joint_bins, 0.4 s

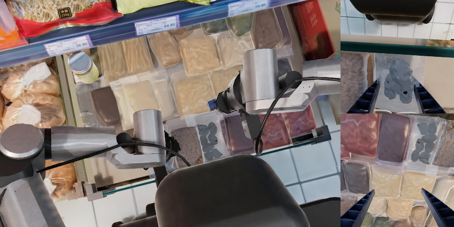R joints -86 -74 93 -128 105 -64 -19, 306 -187 134, 9 2 -100, -14 99 0, 90. L joints -71 34 -90 -112 -116 -70 -12, 219 36 20, -8 -4 -100, -7 100 -4, 57. Camera 142 19 1099, 17 -4 -98, -24 -97 0

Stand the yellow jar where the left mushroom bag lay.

128 128 128 128 128 128 128 228 112 147 143 99 149 113 122 146
